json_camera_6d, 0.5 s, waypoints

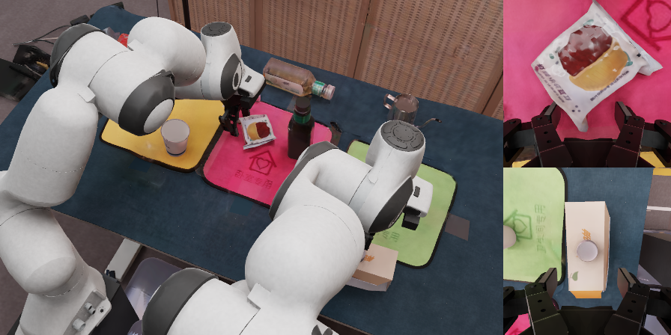R 235 127 1133, 0 54 84, -34 79 -51, 65. L -31 -122 1510, 15 59 79, -45 75 -48, 60. Camera 1226, 0 -54 -84
{"right": {"position": [0.235, 0.127, 1.133], "rotation": [0.941, 0.285, -0.182, -0.338, 0.791, -0.509], "gripper": 0.065}, "left": {"position": [-0.031, -0.122, 1.510], "rotation": [0.878, 0.287, -0.383, -0.455, 0.751, -0.478], "gripper": 0.060}}

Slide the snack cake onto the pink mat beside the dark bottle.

{"right": {"position": [0.235, 0.127, 1.133], "rotation": [0.941, 0.283, -0.182, -0.337, 0.792, -0.510], "gripper": 0.065}, "left": {"position": [-0.049, -0.152, 1.468], "rotation": [0.878, 0.280, -0.389, -0.452, 0.753, -0.479], "gripper": 0.060}}
